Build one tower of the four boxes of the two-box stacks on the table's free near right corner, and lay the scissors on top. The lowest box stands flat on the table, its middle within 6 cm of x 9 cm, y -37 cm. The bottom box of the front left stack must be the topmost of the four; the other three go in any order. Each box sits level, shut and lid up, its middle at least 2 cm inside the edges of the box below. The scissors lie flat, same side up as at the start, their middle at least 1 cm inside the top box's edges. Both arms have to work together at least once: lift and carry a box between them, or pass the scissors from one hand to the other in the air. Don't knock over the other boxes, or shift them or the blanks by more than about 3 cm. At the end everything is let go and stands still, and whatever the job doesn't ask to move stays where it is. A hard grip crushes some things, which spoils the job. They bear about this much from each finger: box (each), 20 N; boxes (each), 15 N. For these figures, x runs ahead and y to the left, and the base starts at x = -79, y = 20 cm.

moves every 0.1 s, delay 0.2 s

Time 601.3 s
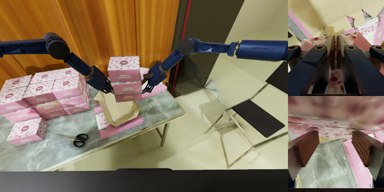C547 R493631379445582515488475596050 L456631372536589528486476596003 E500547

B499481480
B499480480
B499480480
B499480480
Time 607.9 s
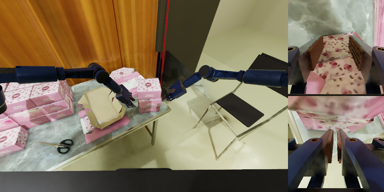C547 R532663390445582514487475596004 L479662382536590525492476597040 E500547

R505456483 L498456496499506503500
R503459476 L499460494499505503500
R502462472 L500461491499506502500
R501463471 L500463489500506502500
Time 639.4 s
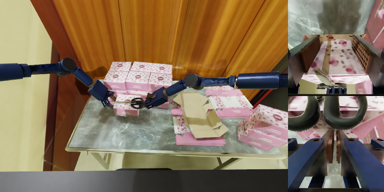C547 R495654365429570509512500599004 L458655369555583493511501599050 E500547

R529477498500498500500 L530476494500498500500
R529476498501497500500 L530476494500498500500
R530476498501498500500 L530476493501498500500
R530477498500498500500 L530476493501497500500
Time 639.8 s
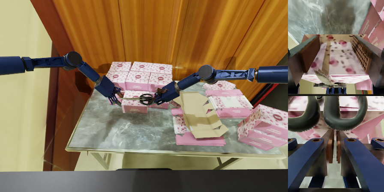C547 R508643364429570506509500600004 L470645366555583495507501600050 E500547

R529477498500498500500 L530477493
R529476498500498500500 L530476493500498499500
R530476498500498500500 L530476493500497499500
R530476498500498500500 L530476494500498500500
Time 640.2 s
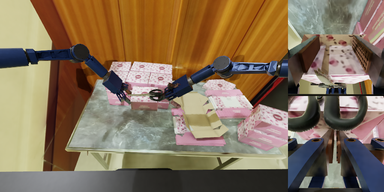C547 R521633363429570504505500600004 L483635363555583498503500600050 E500547

R529476498500498500500 L530476494500498500500
R529476499501498500500 L530476493500498500500
R524481499501498501500 L525481494500498500500
R519485499 L520485495
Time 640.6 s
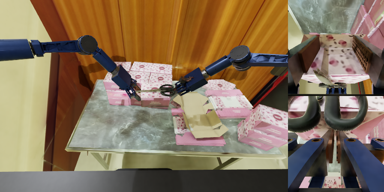C547 R533623361429570501501499600004 L496625360555583499500501600050 E500547

R510492499 L510491498
R502498500 L503498500
hold
hold
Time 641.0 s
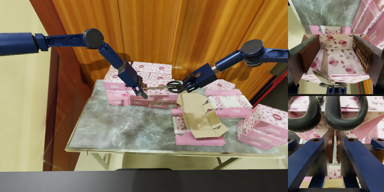C547 R538619361428569501500499600004 L501621359556583500499500600050 E500547

hold
B501496497
B502491493
B503486489
B504482488
B504481487
B504481486
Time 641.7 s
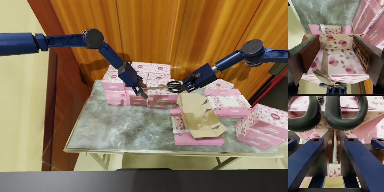C547 R538619361428569501500499600004 L501621359556583500499500600050 E500547

B504481486
B504481486
B504481486
B504481486
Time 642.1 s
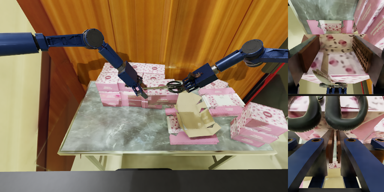C547 R538619361428569501500499600004 L501621359556583500499500600050 E500547

B504481487
B504481487
B504481486
B504481486
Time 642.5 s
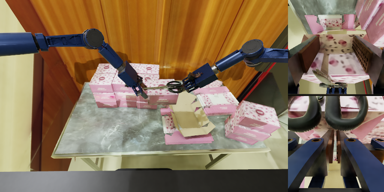C547 R538619361428569501500499600004 L501621359556583500499500600050 E500547

B504481486
B504481486
B504481486
B504481486
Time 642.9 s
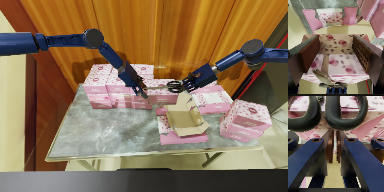C547 R538619361428569501500499600004 L501621359556583500499500600050 E500547

B504481487
B504482487
B504482487
B504482486
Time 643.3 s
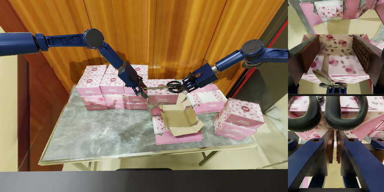C547 R538619361428569501500499600004 L501621359556583500499500600050 E500547

B504481486
B504481486
B504481486
B504481486
